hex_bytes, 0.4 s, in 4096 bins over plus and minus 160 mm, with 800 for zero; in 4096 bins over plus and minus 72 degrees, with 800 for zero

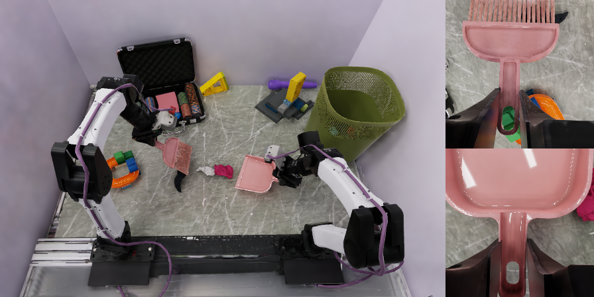R 228 861 403, -50 84 20, 32 -4 95, 26. L -211 767 498, 49 87 -5, -8 -1 -100, 21. Camera 947, 2 85 52, 100 -3 0

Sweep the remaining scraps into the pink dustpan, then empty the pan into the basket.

7FA7F38068047FD800FFF800800800800800800FFF
